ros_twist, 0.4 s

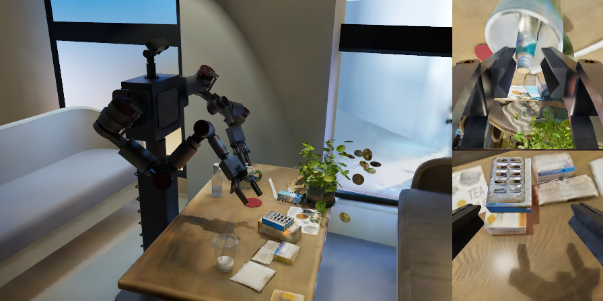R 551 -284 140, 67 -24 -70, -34 -94 -1, 81. L 388 126 121, 46 -36 -81, 41 90 -17, 26. Camera 936 -1680 880, -32 88 -34, 94 34 0

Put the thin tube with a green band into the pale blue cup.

right_twist: {linear: {x: 0.000, y: 0.000, z: 0.000}, angular: {x: 0.00, y: 0.00, z: 0.00}}
right_gripper: {position: 0.082}
left_twist: {linear: {x: -0.035, y: 0.044, z: 0.077}, angular: {x: -0.09, y: 0.05, z: 0.13}}
left_gripper: {position: 0.025}
